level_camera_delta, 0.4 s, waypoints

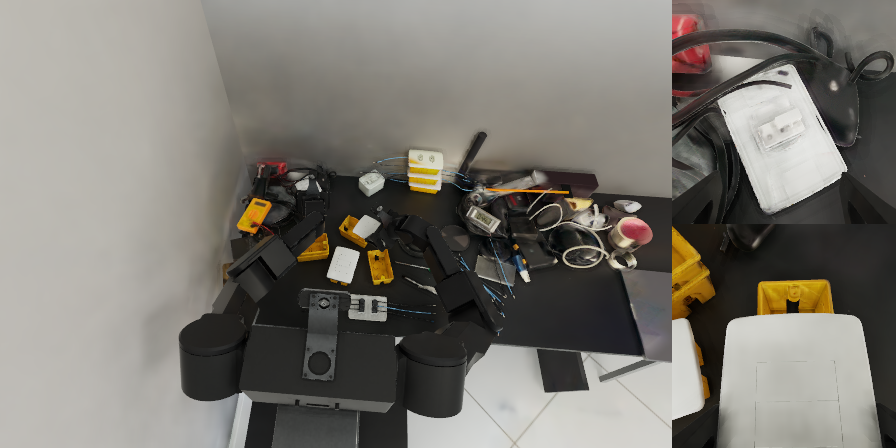R 134 1121 682, -56 73 39, 56 -1 83, 80. L -77 1144 847, -10 59 80, 100 6 8, 67. Camera 1221, 1 85 53, 100 -1 0

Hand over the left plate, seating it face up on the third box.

R483503514500501500484 L497511516500498497501
